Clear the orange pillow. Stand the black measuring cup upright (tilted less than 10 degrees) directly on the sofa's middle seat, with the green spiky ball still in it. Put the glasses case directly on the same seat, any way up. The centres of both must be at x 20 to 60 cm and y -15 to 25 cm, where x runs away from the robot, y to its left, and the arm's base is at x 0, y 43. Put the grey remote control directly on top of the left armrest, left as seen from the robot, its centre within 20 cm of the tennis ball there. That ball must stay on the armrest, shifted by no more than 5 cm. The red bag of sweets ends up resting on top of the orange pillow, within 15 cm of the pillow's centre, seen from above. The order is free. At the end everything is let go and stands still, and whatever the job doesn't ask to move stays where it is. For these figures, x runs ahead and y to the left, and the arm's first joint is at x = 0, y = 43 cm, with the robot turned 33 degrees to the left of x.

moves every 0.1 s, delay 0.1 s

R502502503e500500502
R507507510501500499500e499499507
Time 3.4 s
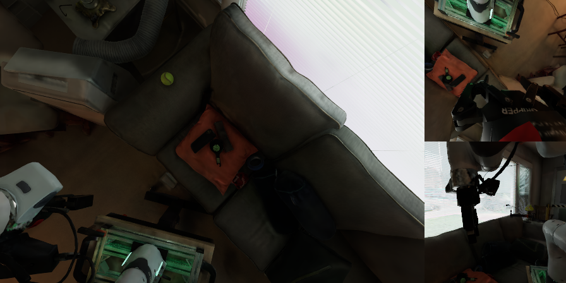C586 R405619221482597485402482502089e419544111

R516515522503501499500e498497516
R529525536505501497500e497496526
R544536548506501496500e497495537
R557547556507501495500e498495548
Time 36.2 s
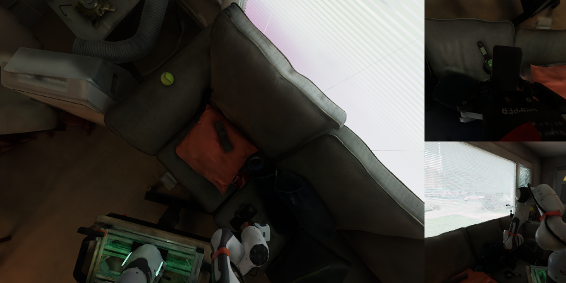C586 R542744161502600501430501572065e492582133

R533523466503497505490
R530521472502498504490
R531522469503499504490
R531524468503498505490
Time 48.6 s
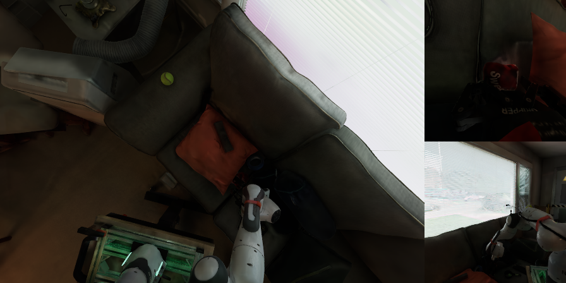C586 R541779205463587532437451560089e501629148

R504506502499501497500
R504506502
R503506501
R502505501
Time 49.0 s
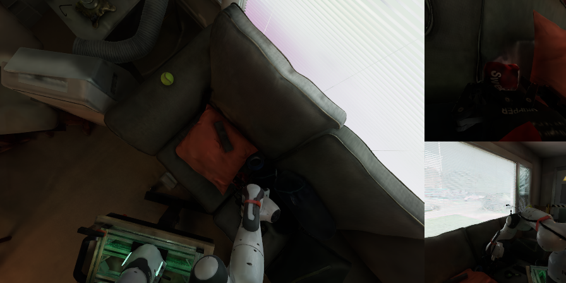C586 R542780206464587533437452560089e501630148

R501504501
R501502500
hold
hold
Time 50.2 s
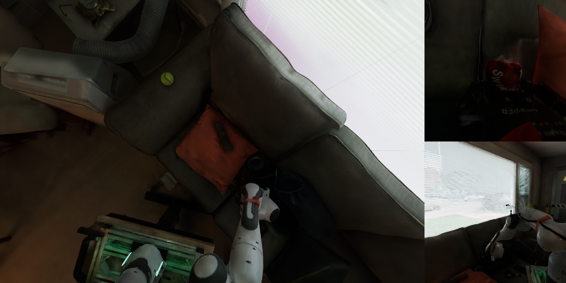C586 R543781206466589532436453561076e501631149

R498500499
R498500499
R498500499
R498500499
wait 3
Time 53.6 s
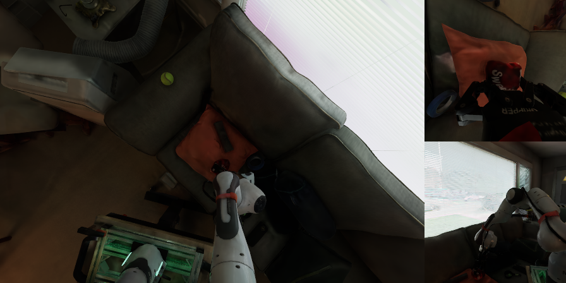C586 R509737230460587530430450551075e491588154

R474495520501501496490
R476496519501501496490
R481502516501501497490
R488507512501502497490
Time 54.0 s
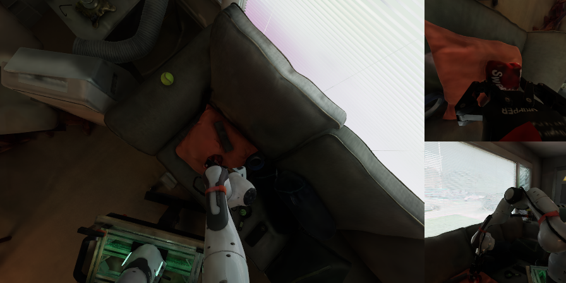C586 R499737236460587529428451549075e489588158

R496509508501503497490
R501509506501503497490
R504508505501503497490
R506507505501503497490
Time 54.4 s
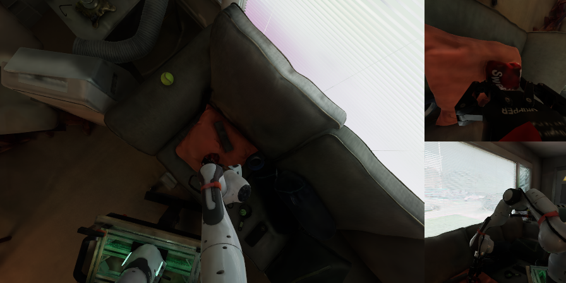C586 R495740238460587528428451549075e489589160

R508507506501503497490
R509507506501502497490
R509508506501502497490
R509508506501502497490
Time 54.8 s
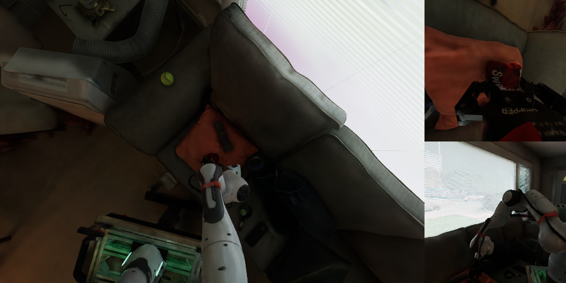C586 R494743238460587529429451550075e490591160

R509509506501502496490
R509509506501501496490
R509507505501501496490
R509504505501501496490
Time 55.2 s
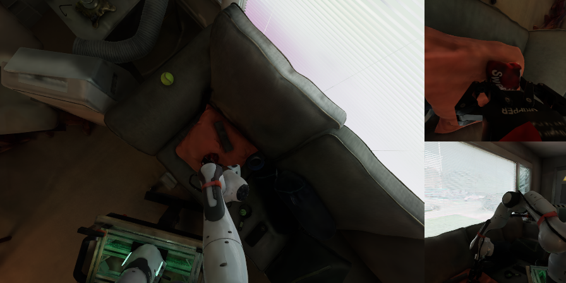C586 R494745238460587529429450550075e491594161

R510501505501500496490
R510500505501500496490
R509500505501500496490
R509500504501500496490
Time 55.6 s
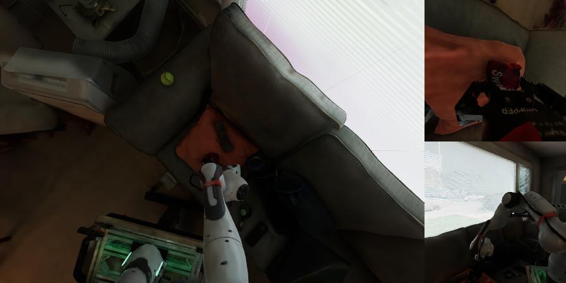C586 R495746238460587529429450551075e491595161

R507500503501500496490
R505499502
R502498501
R501498500
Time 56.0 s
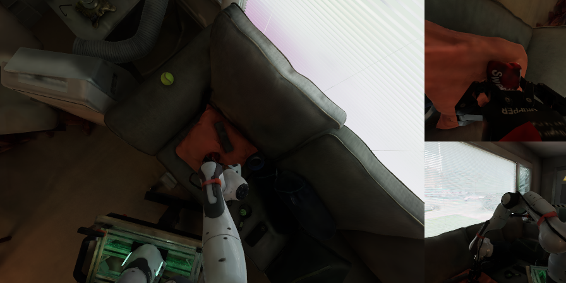C586 R496747239463588530428452550075e490595162

R501497499
R501497499
R501497499
R501498499
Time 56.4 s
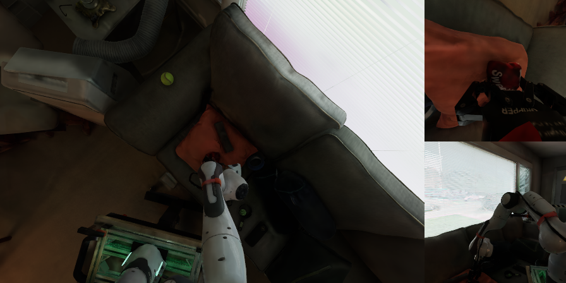C586 R497747239463588530428452550075e490595163

R500498499
R499498499
R498499499
R498499499
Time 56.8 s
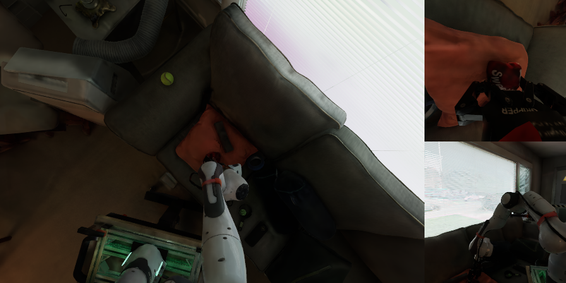C586 R497746239464588530428453550075e490594163

R498500498
R498500498
R498500498500500501515
R498500498500500501515
R498500498500500501515
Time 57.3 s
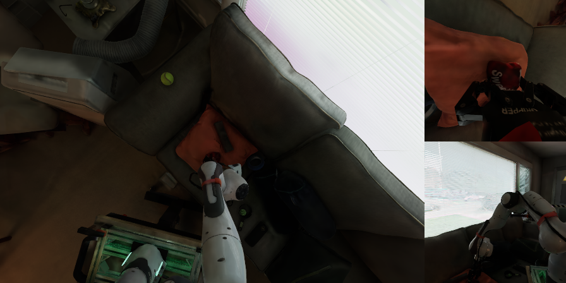C586 R497746239464588530428453550078e490594163

R499500499500500500508
hold
hold
hold
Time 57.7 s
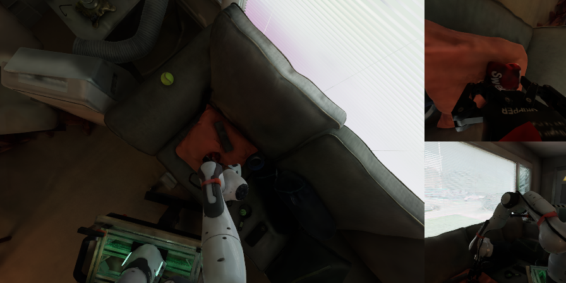C586 R497746239463588530428453550089e490594162

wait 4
R506486495
R512473491
R517453494
R518437498
R510448501
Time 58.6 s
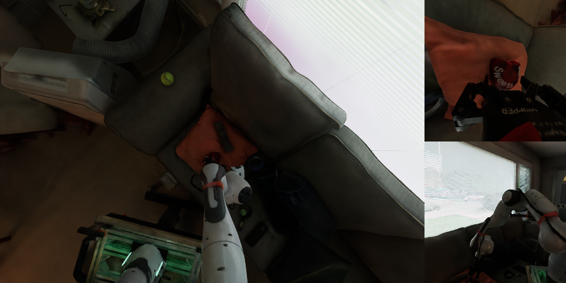C586 R501740238465589531427454550089e488589160

R502464501
R494484500498500503500
R490496499498501504500
R491501500499501504500
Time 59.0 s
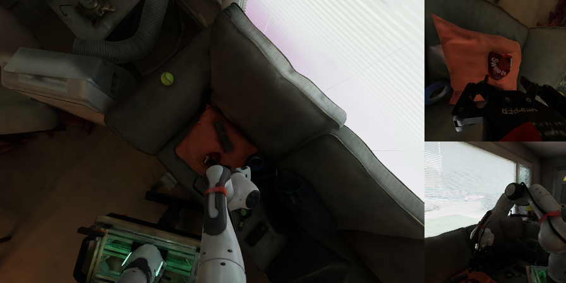C586 R505729238466589530426454549089e485581158

R493501502499501503500
R496500503
R499499504
R500500503
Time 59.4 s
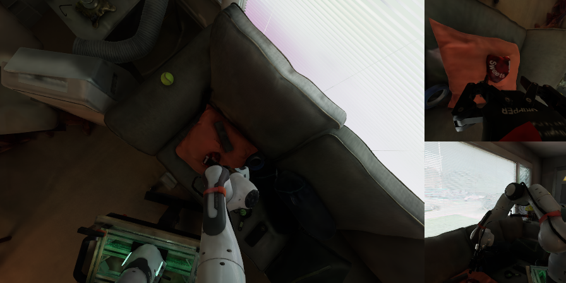C586 R503729237464588530427453550089e485581158

R502500503
R502500503
R503500502
R502501502
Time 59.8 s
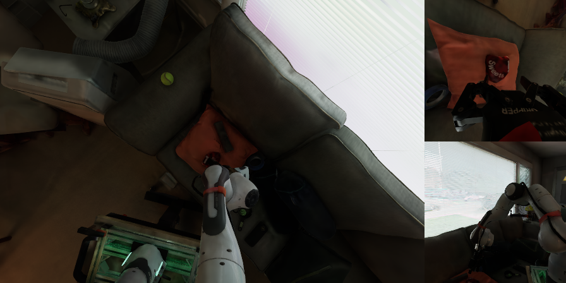C586 R502729238463588530428453551089e485581158

R501501501
R501502501
R500502500
hold
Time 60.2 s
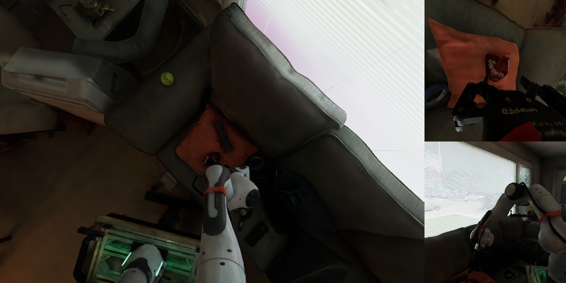C586 R503729238463588530428453551089e485581158

hold
hold
R503501503501498499500e500502502
R508502511502493497500e499506508
R514504524505485493500e498511518
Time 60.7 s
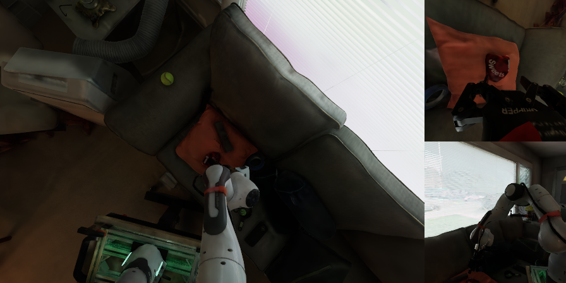C586 R503729238463588530428452550089e485582158

R521507537508476489500e495518529
R525511548509468485500e490525540
R527513557510462482500e486530548
R527512564511458480500e482534552
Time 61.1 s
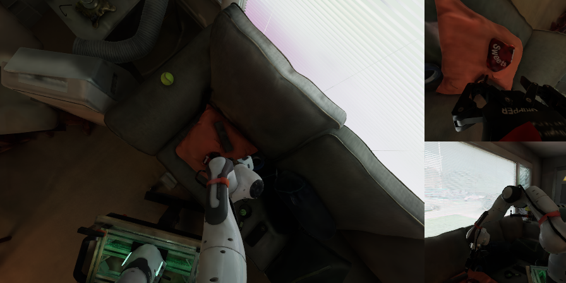C586 R509729248465589530415457530089e484585164

R524511566510456479500e479536552
R521509564510457479500e477536548
R516506559508460480500e477534543
R513505549506465483500e479530535
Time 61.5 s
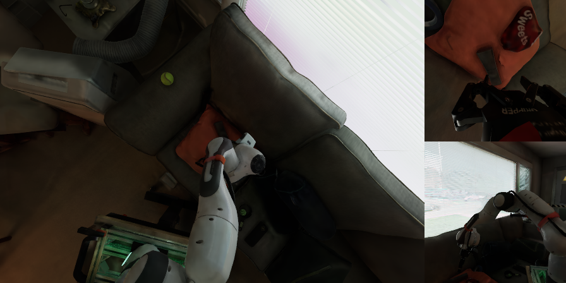C586 R514730267472592527404474488089e479593177

R510504534504474487500e485523525
R509505519502484492500e491516515
R509505507501490495500
R508505501500494497500
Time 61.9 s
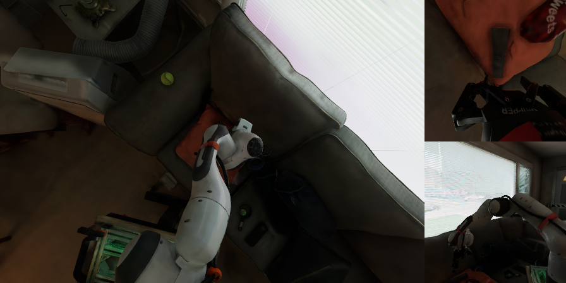C586 R516730278476594525407485466089e475599184

R507504499500495497500
R504502499500496497500
R502501500500496497500
R502501500500497498500
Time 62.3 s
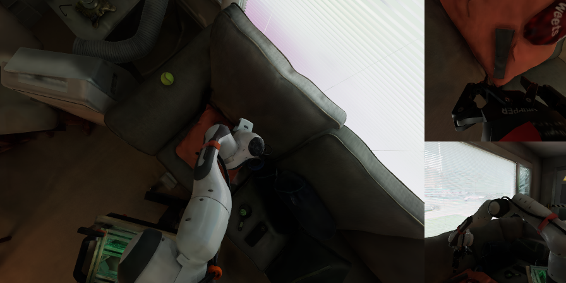C586 R517731278476594525408486464089e475600185

hold
hold
hold
hold
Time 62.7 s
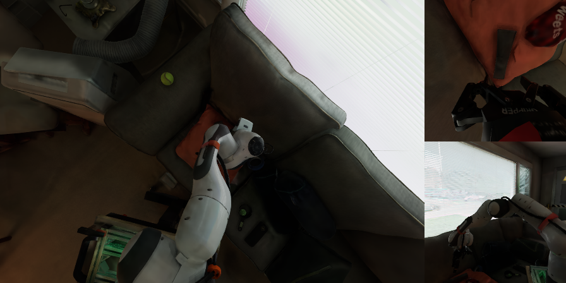C586 R518731278477594524408487462089e475600185

hold
hold
hold
R497507507499501500482
R494515515499502500482
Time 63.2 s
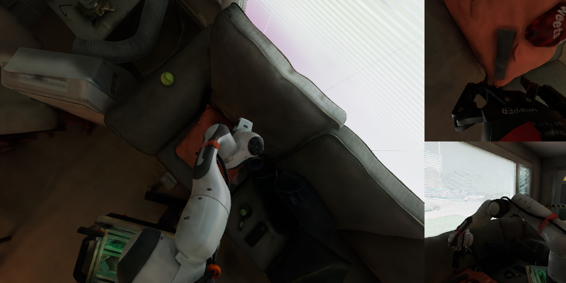C586 R518731278477594524409488461088e475601186

R492523520498503499484
R490529522498504499494
R491533519498504499500
R494533516499504500500
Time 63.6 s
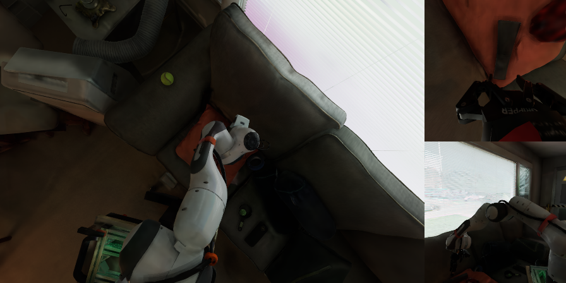C586 R515735282478595523408488462071e473605188

R499526511500503500500
R502522509500503499500
R503518508500503499500
R502515508500503499500
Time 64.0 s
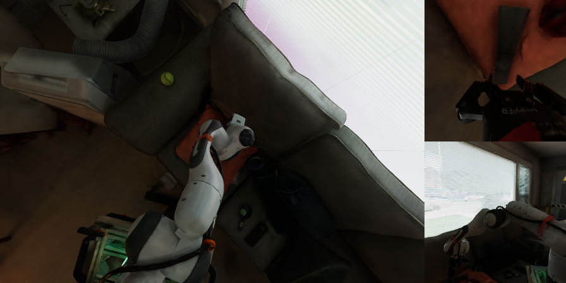C586 R513745285477595522408487462071e472614191

R501511507500503499500
R501509506500503499500
R501508505500504500500
R501508505500504500500
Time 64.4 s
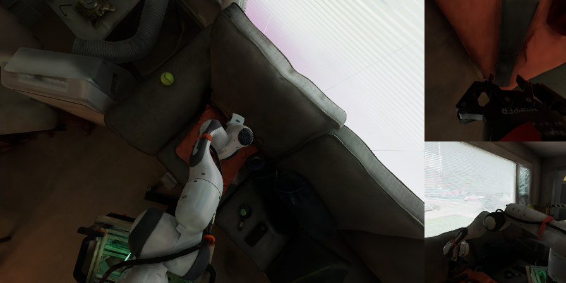C586 R512748286477595522409487462071e472618192

R501508504500503500500
R500508504500503499500
R499509505500503499500
R500506504500503499500
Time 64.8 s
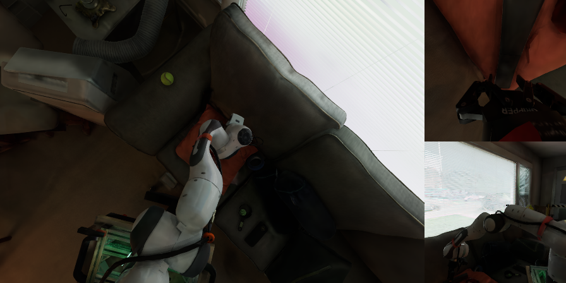C586 R512751287477595523408487462071e472621192

R501504504500503499500
R502502503500503499500
R502502502499503499500
R502502501499504500500
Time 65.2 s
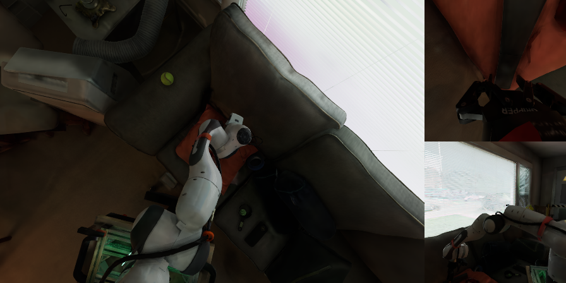C586 R512751287477595523408487462071e472622192

R502502501499504500500
R501502501
hold
hold
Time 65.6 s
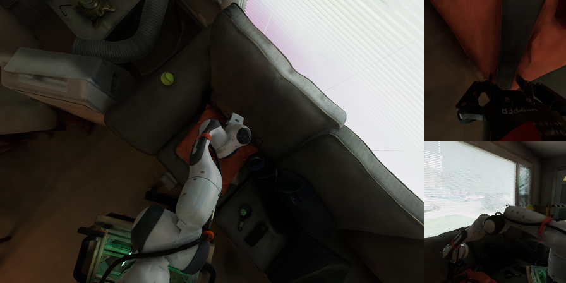C586 R512752287478595523408487464071e472622192

hold
R501499500501500499460
R501499500501500499460
R500499500500499500460
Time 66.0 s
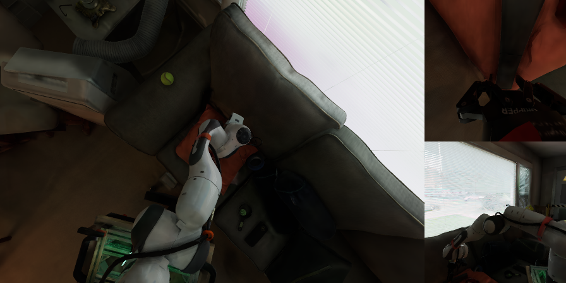C586 R512752288478595523407487465064e471623193

R499500499500499500460
R499500499500499500460
R499500499500499500460
R499500499500499500460
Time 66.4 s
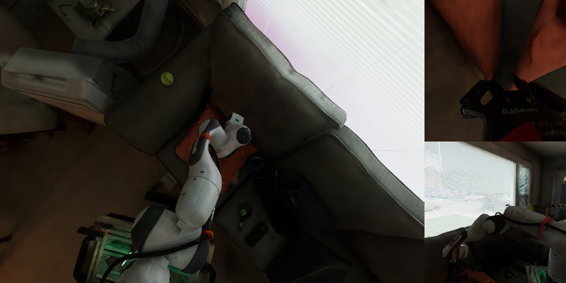C586 R512752288479595523407488465053e471623193

hold
hold
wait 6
R499484499
R499468499
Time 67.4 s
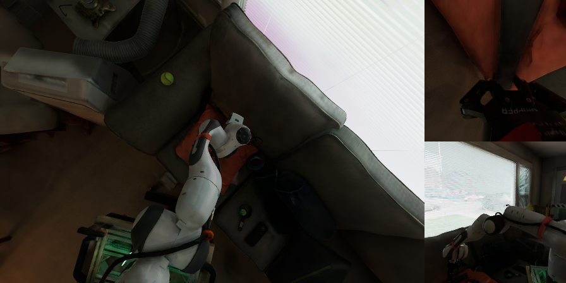C586 R512752288479595523407488464053e471622193

R489448503500501500490
R478431506
R460427511500508499490
R445430513500514499490
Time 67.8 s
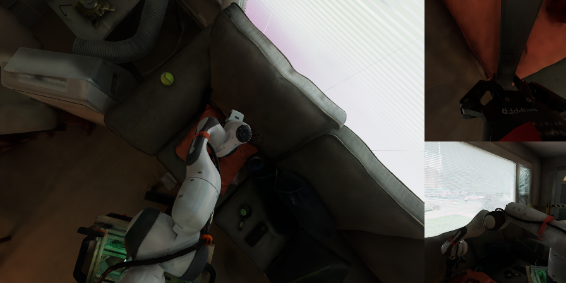C586 R512744290479595523408489463053e471616193

R440444511500517498490
R443457507499518498490
R451466503499518498490
R469475499500515499490
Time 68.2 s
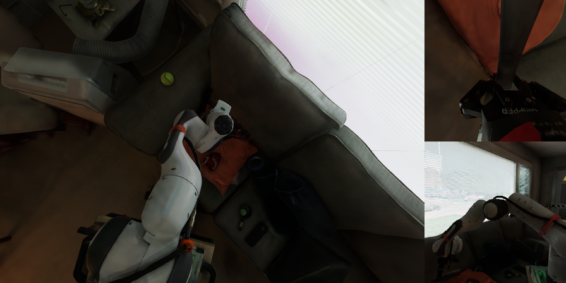C586 R494727298486595526404492474053e460598195

R472475500500516499490
R472473503501517499490
R467470507501518498490
R470473507501515499490
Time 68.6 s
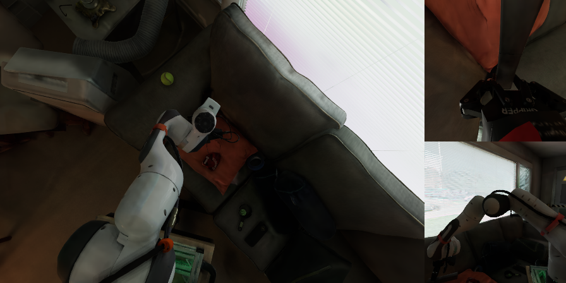C586 R485722300492596527401495487053e452592197

R466472509501515499490
R466472510501516499490
R464471511502517498490
R470475509502514499490
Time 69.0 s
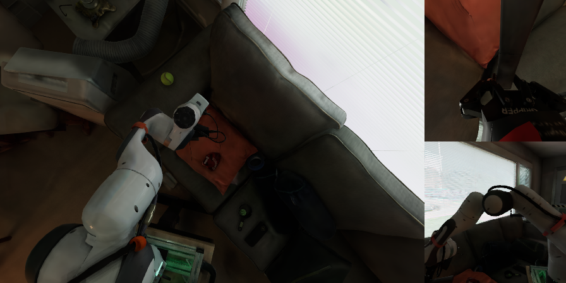C586 R475716304498596528400498498053e442588198

R467477510502514499490
R466478512502515499490
R464478514502517499490
R469481512502514499490
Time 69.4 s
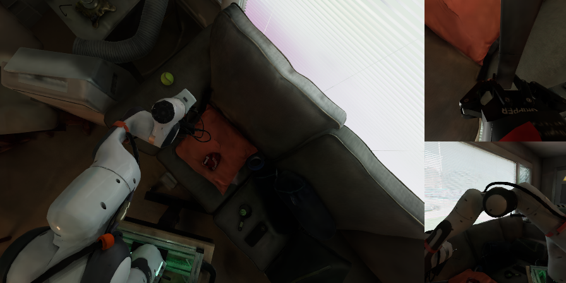C586 R465712308504596529401501510053e431585199

R466483514501514499490
R466484517501515498490
R463485520501516498490
R469489518501513498490
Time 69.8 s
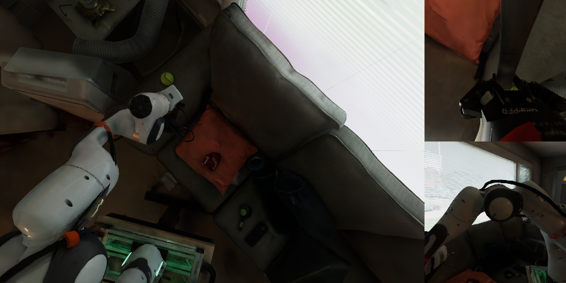C586 R454708312510595530403503523053e420585199

R466493522500512498490
R466498524500513498490
R464499528500515497490
R470500526500512497490
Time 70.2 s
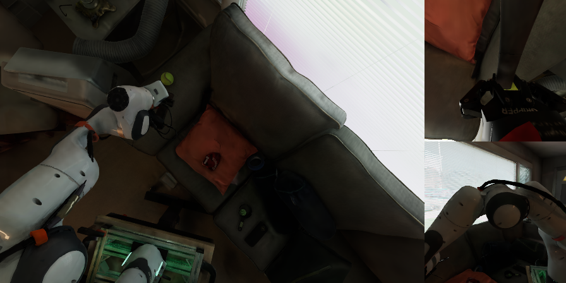C586 R445705316515595529406505532053e412586199

R467501527500511497490
R465502529500510498490
R461502531501510498490
R468502527501507498490
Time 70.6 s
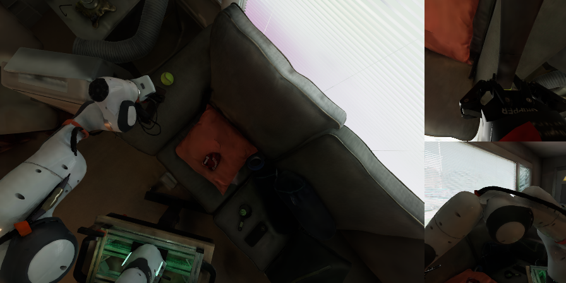C586 R435705322520594527410507542053e404592200

R467509527500505498490
R468515526500503499490
R471516525
R478520520
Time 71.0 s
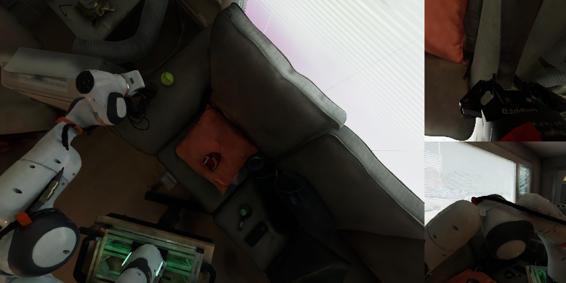C586 R424707328522594527412507546053e400600202

R485522515
R492519511
R495516509
R497511508
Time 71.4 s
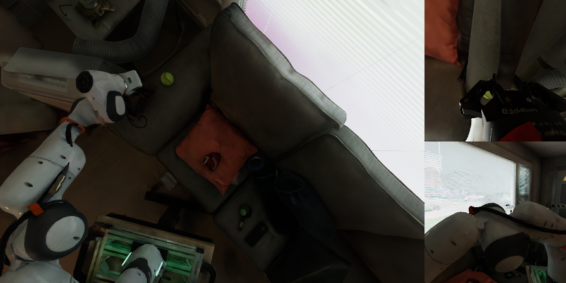C586 R421713331523594527412508546053e399608204

R496509507
R495508507
R494509506
R494509506
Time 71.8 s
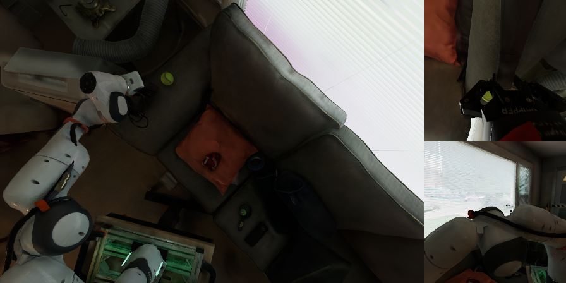C586 R421716332523593527412509546053e400611205

R494510505
R494510506
R494511506
R493508506
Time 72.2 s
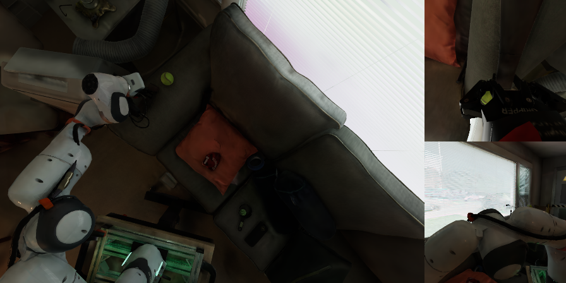C586 R422719331524593526412509546053e400612205

R493505506
R493502506500502502490
R493501506501502502490
R493500506500502502490
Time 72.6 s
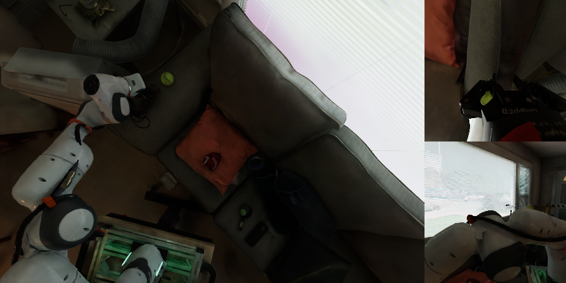C586 R422720332524593526412510547053e400614205

R494501504
R495502502
R497502501
hold
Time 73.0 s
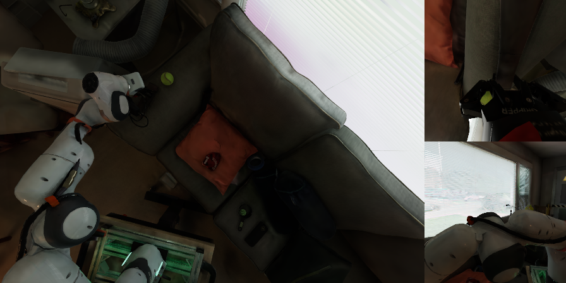C586 R420720333523594526413508548053e401616206

hold
hold
hold
hold
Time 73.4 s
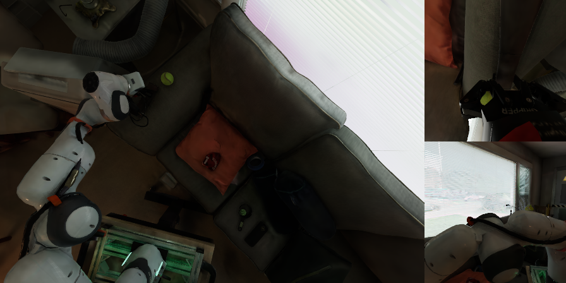C586 R420721333523594526413508548053e401616206

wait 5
R500499499500500500526
R500499499500500500526
R500499499500500500526
R500499499500500500519
